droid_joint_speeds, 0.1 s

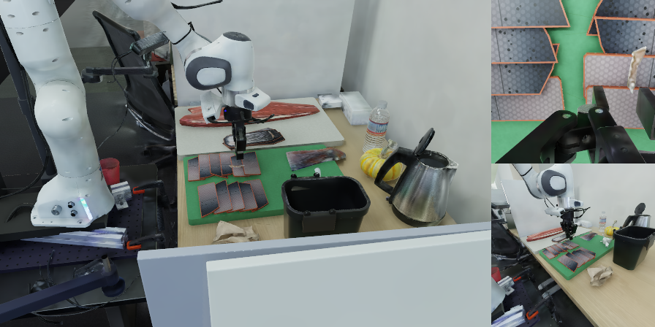R joints 9 -5 -7 -148 0 146 3, 443 16 99, 0 0 -100, 4 100 0, 30. Camera 285 -944 741, 15 81 -57, 98 -18 0

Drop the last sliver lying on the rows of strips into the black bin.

[0.02, 0.03, 0.03, -0.02, 0.03, 0.03, 0.05, 0.66]
